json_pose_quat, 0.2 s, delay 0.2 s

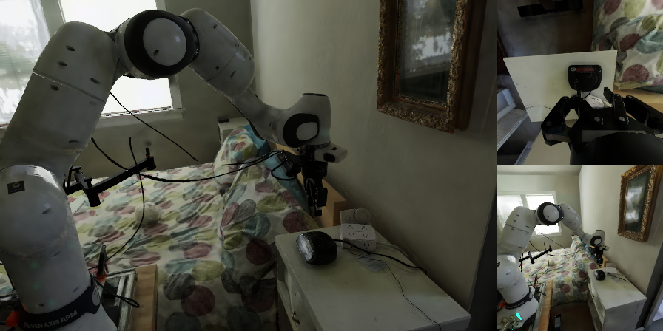R 630 235 161, 2 1 -100, 11 99 2, 55. Camera 262 -519 602, 21 92 -33, 97 -24 -6
{"arm": {"position": [0.630, 0.235, 0.161], "rotation": [0.012, 0.053, 0.999, 0.007], "gripper": 0.055}}

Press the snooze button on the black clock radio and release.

{"arm": {"position": [0.613, 0.226, 0.174], "rotation": [-0.002, 0.053, 0.999, -0.002], "gripper": 0.085}}
